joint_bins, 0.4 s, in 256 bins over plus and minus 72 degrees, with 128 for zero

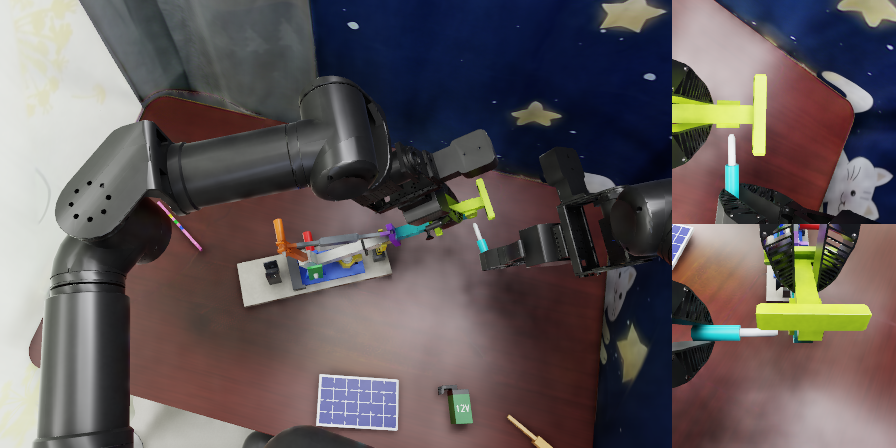R joints -139 -26 158 -90 -137 48 29, 450 -163 157, -6 48 -88, 43 -78 -45, 13. L joints -98 21 -85 -87 98 63 8, 510 -82 181, 26 -49 -83, -89 -46 -1, 16. Camera 148 14 969, 35 9 -93, 26 -97 0

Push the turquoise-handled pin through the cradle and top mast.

128 128 128 128 128 128 128 0 130 128 127 128 125 126 127 0
